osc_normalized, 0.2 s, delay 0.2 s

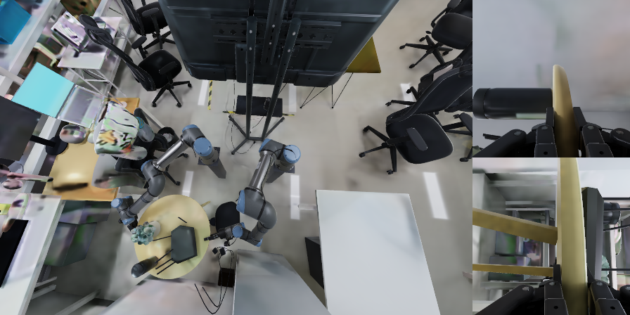R -637 262 710, -38 92 -1, -1 0 100, 21. L -665 831 709, -86 -51 0, -1 1 -100, 20. Camera -348 -12 2058, 28 7 -96, 10 -99 -5

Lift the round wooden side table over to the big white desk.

[0.003, -0.002, 0.003, -0.001, -0.002, 0.001, 1.00, -0.001, -0.004, 0.006, 0.000, 0.000, 0.000, 1.00]
